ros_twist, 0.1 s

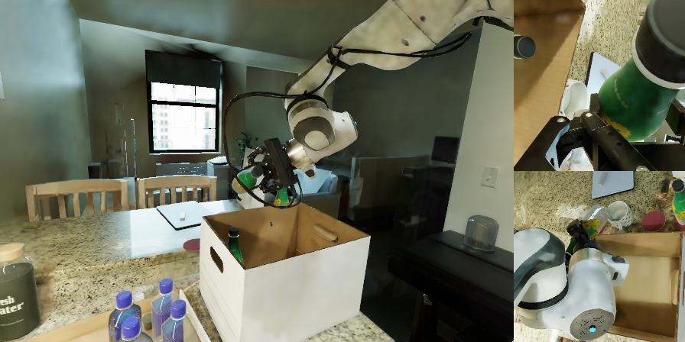R 668 131 373, 70 48 -52, 46 25 85, 62. Camera -7 479 549, 86 -48 -19, -48 -87 4

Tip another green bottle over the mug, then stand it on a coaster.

twist: {linear: {x: 0.225, y: 0.016, z: 0.008}, angular: {x: -0.55, y: -0.63, z: 0.58}}
gripper: {position: 0.021}
